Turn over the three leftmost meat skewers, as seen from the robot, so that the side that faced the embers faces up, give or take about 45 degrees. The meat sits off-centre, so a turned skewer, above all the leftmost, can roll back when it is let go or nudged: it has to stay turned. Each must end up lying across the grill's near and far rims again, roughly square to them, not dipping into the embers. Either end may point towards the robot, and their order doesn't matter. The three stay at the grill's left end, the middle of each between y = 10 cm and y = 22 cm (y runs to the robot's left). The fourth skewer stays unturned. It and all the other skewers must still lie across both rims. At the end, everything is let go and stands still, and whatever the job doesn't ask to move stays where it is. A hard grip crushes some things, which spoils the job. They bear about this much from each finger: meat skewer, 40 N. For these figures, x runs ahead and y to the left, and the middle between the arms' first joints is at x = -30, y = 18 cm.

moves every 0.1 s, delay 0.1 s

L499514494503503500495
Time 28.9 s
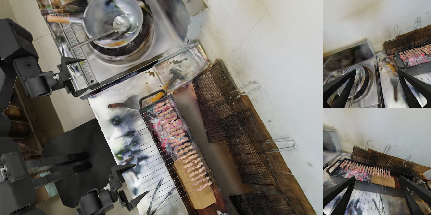C579 R482687225585533541551471419099e460679137 L431688321585535540531529409099e349680359

L500528488506506501495
L497544484506507504500
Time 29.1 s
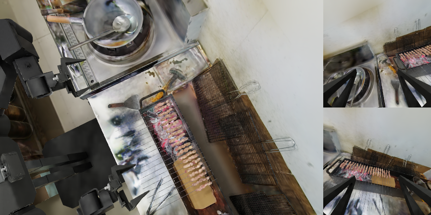C579 R482687225585533541551471419099e460679137 L431689320586532539529532410096e350681360

L497529490504504503500e505505499
L497527486505504504495e512500498
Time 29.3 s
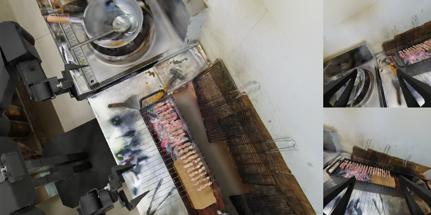C579 R482687225585533541551471419099e460679137 L431699317587533537525536410094e351684360

L498524481509506501495
L498536475509508504500
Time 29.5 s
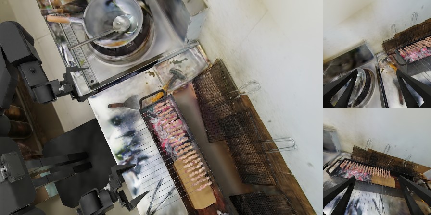C579 R482687225585533541551471419099e460679137 L430700316588528538524542413089e354685359

L500529480505506504500
L499527479505504504495
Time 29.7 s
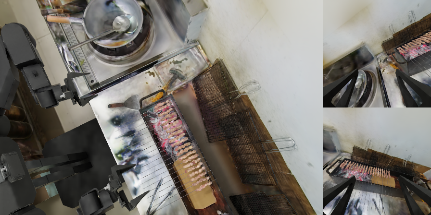C579 R482687225585533541551471419099e460679137 L430707313589529536520546414089e357687359

L499525475509504501495e531519491
L502541469509506506500e531535490
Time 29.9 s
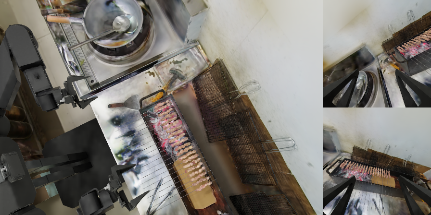C579 R482687225585533541551471419099e460679137 L429709308590525536519552417085e361691357

L502537471512505503494
L501535475511502503494
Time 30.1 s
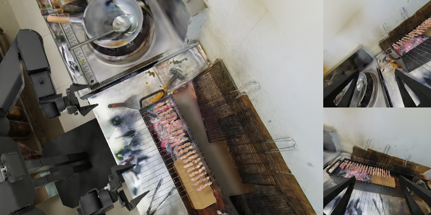C579 R482687225585533541551471419099e460679137 L429714303591523534515560421083e364699356

L500533479506500502500
L503524477508500500495
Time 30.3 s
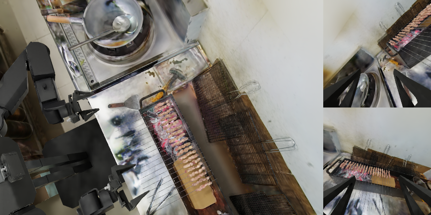C579 R482687225585533541551471419099e460679137 L427723297591523535511567426079e360720352

L505521475513501500495
L502528475508500502500
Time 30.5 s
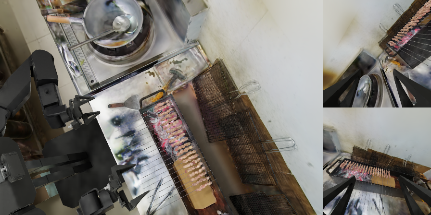C579 R482687225585533541551471419099e460679137 L428724294592518536512573433075e360728349

L503526476511500502500e499543473
L504526474513500502500
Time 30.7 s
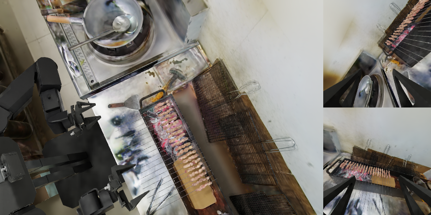C579 R482687225585533541551471419099e460679137 L428729288592513537512580442074e360739343

L504525477508499503500
L505524476511499503500e501532472
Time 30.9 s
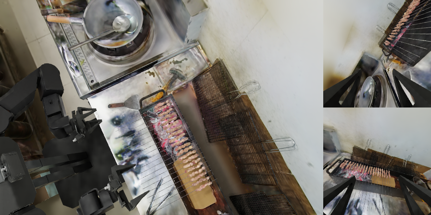C579 R482687225585533541551471419099e460679137 L429733283592512537510585448074e360745339

L505525473515499502500e500535468
L504524479508499503500
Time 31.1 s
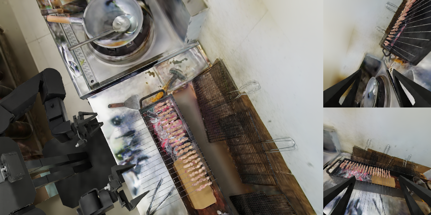C579 R482687225585533541551471419099e460679137 L429737279592508539510590458074e360751334

L507520481510498503500
L508520478516498503500e503523472
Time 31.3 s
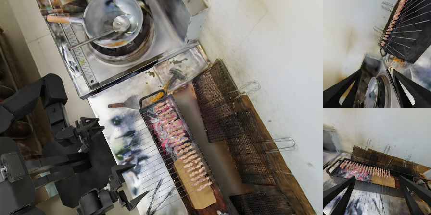C579 R482687225585533541551471419099e460679137 L429739277591507540509592462074e360754330

L508518478509500503500e496525472
L507521484507498504500
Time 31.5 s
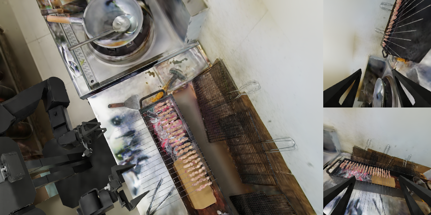C579 R482687225585533541551471419099e460679137 L431743271591505541507596472074e361758326

L510516488512497503500
L512514486511498502500e501515477
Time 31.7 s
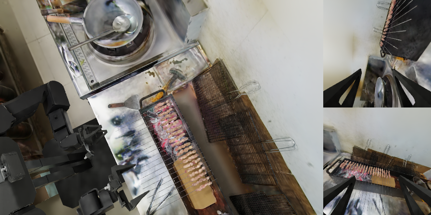C579 R482687225585533541551471419099e460679137 L432746270590504543505598480074e361761322

L513509491509499501500e495516479
L510513497504497504500
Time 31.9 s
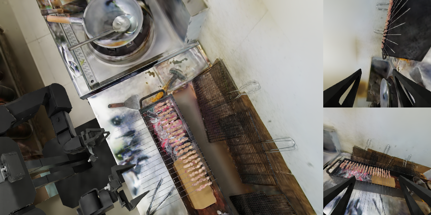C579 R482687225585533541551471419099e460679137 L434747268590500543506599487074e361763320

L511509499505498503500
L511505498504499501500e495511485
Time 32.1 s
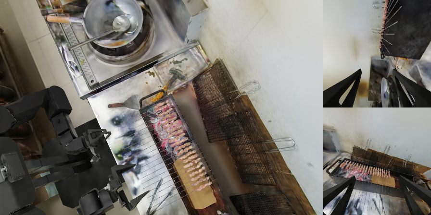C579 R482687225585533541551471419099e460679137 L436749268590502544503600490074e360764318

L511503499504499501500e491513483
L507508499502497503500
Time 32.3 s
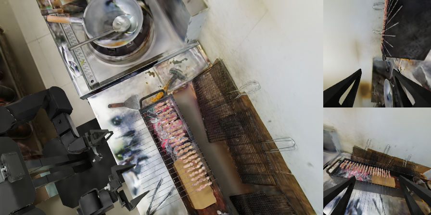C579 R482687225585533541551471419099e460679137 L438748268590499544504600494074e359766316

L507509497503498502500
L508505499504498501500e493511484
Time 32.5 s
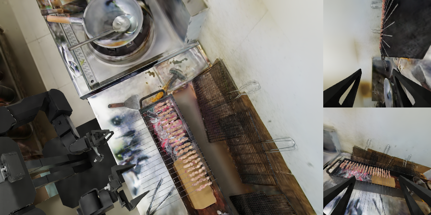C579 R482687225585533541551471419099e460679137 L439750268590500544502600496074e358767314

L506503498e492510485
L500506498498498502500
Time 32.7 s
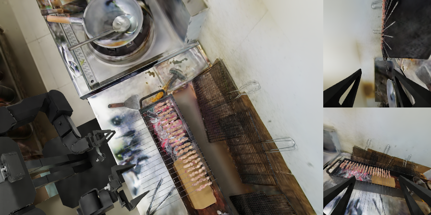C579 R482687225585533541551471419099e460679137 L440749268590498545503600499074e357768313

L501505497
L501503497
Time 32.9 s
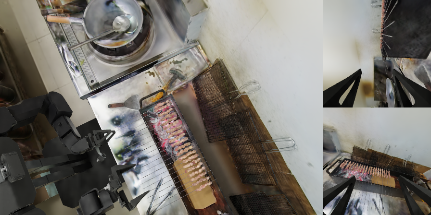C579 R482687225585533541551471419099e460679137 L440750268590499544502600499074e356769312

L501503497
L501503497
L501503497
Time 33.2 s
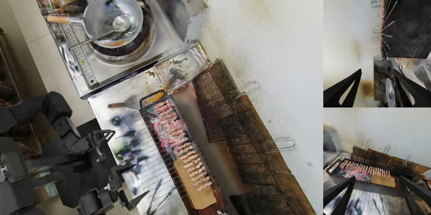C579 R482687225585533541551471419099e460679137 L440750268590499545502600499074e356769312

L501503498
L500502499
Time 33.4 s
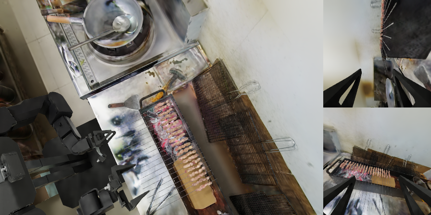C579 R482687225585533541551471419099e460679137 L441750268590499545502600499074e357769311

hold
hold
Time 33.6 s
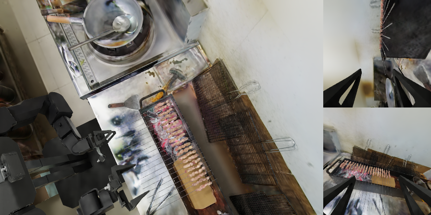C579 R482687225585533541551471419099e460679137 L441750268590499545501600499074e356769311

hold
L504504501500500500495
L508508503501500500495
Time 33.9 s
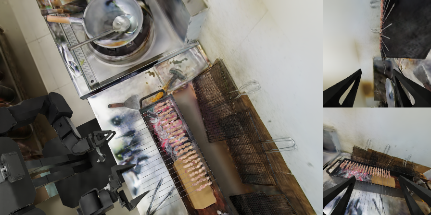C579 R482687225585533541551471419099e460679137 L441751268589499545501600499073e356769311

L510511505502500501493
L511509506503499501493e495504494
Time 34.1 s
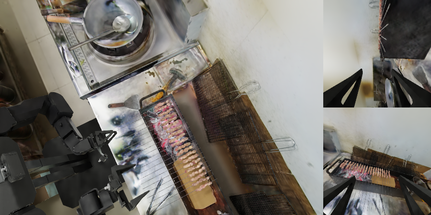C579 R482687225585533541551471419099e460679137 L442753268590500544501600499068e356769311

L511507507503499501493e494505493
L509510507501498502493
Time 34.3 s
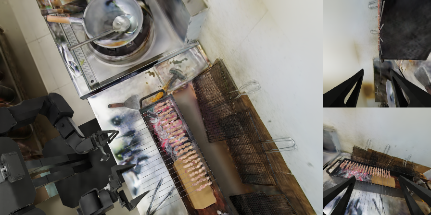C579 R482687225585533541551471419099e460679137 L445754269590499545501600501061e356770310

L506507504502499501493
L503502504501499500493
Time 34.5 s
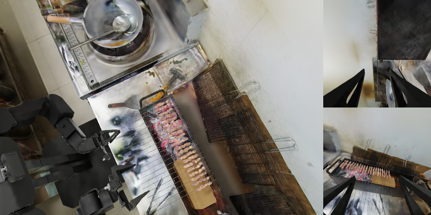C579 R482687225585533541551471419099e460679137 L446756269589500545499600502057e355770309

L502498502500500499493
L502497502500500499493
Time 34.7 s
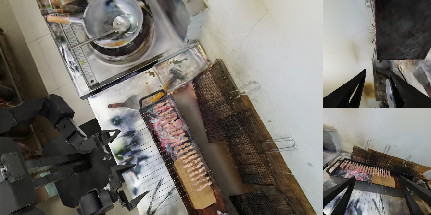C579 R482687225585533541551471419099e460679137 L446757269589501545498600502051e355770309

L501497502501500499493
L501497502501500499493
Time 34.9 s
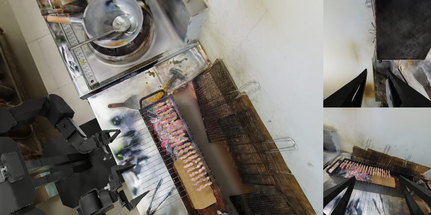C579 R482687225585533541551471419099e460679137 L446757269589500545499600502044e355770309

L501498502501500499493
L501498502501500500493
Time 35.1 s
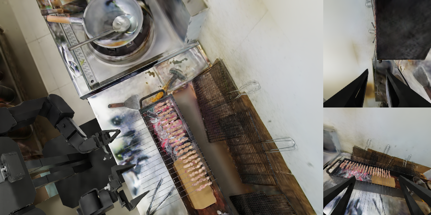C579 R482687225585533541551471419099e460679137 L446757269589500545499600502039e355770309

L500499502500500500493
L500498502500500499493
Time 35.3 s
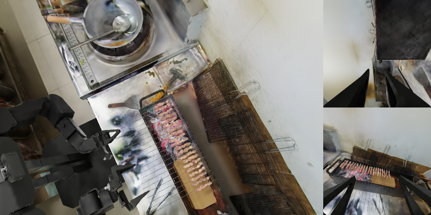C579 R482687225585533541551471419099e460679137 L446757270589500545499600502033e355770309

L500499501500500500493
L500499501500500500493
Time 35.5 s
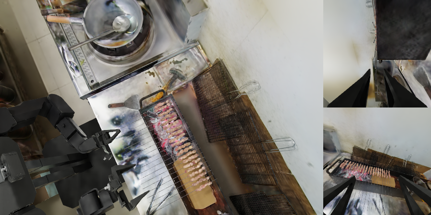C579 R482687225585533541551471419099e460679137 L446757270589500545499600502028e355770309

L500499501500500500493
L500499501500500500493
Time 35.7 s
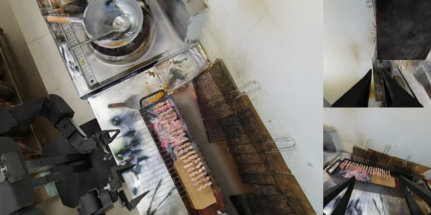C579 R482687225585533541551471419099e460679137 L446757270589500545499600502022e355770309

L500498500500500500493
L500499500500500500493
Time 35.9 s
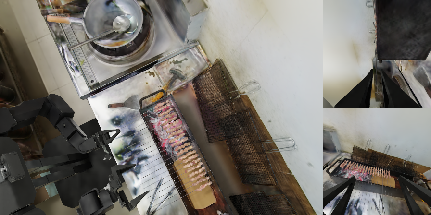C579 R482687225585533541551471419099e460679137 L446756270589500545499600502018e355770309

L500500500500500500493
L500500500500500500495
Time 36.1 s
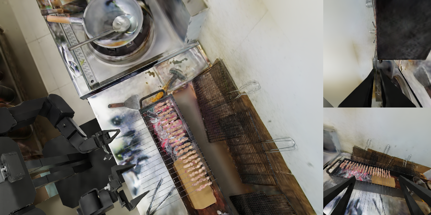C579 R482687225585533541551471419099e460679137 L446757270589500545499600502011e355770309

L500500500500500500495
L500500500500500500495
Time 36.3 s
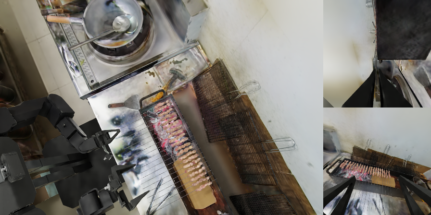C579 R482687225585533541551471419099e460679137 L446757270589500545499600502004e355770309

hold
hold
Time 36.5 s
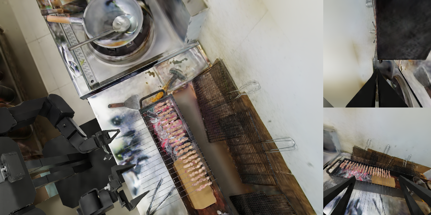C579 R482687225585533541551471419099e460679137 L446756270589500545499600502001e355770309

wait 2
L501494498
L502488497500502500500
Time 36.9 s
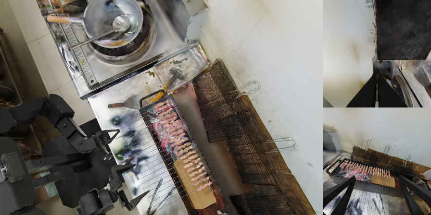C579 R482687225585533541551471419099e460679137 L446756270589500545498600503001e356770309

L501476497
L499467497e509500495
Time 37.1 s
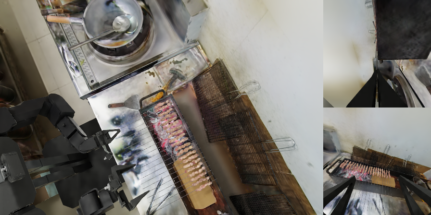C579 R482687225585533541551471419099e460679137 L447754270590501544496600505001e357770310

L502461499490501493500e507503491
L505461500482502490500
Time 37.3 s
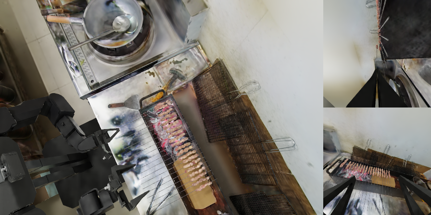C579 R482687225585533541551471419099e460679137 L447748271590501544499600500001e358770309

L503476500470501484500
L500488499458500478500
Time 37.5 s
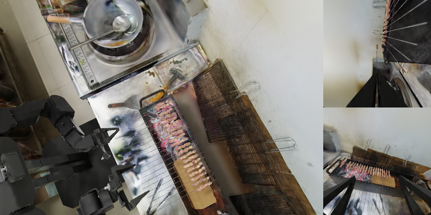C579 R482687225585533541551471419099e460679137 L449739272590496543514597480001e357771306

L497510496454501482500
L499518496456500485500e481517463
